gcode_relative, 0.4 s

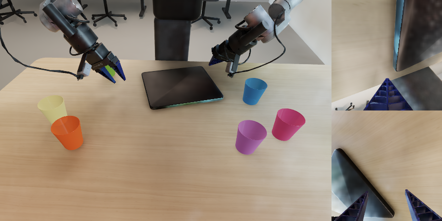R 322 -220 60, 6 51 -86, -38 -78 -49, 61. L 129 167 36, -35 -48 -80, 25 -87 42, 0. Camera 979 -6 497, -74 -3 -67, -5 100 1

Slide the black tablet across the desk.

T1 G91 G1 X-0.9 Y0.1 Z-0.5 A0.0 B0.2 C0.0 S60.4
T2 G91 G1 X2.9 Y-3.1 Z-4.3 A0.1 B-0.2 C0.0 S0.0
